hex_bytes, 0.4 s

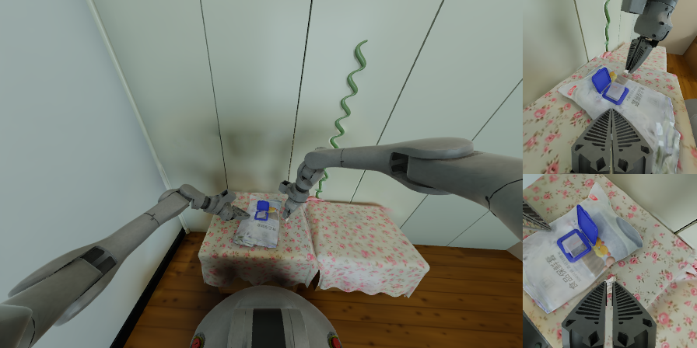R 138 621 540, -16 97 17, 73 0 68, 12. L -68 615 536, 70 66 27, 37 0 -93, 0. Base. Camera 655, 0 54 84, 100 -1 0

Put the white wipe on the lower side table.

7AD8287CD818816817EBA800800800800800800FFF800800800
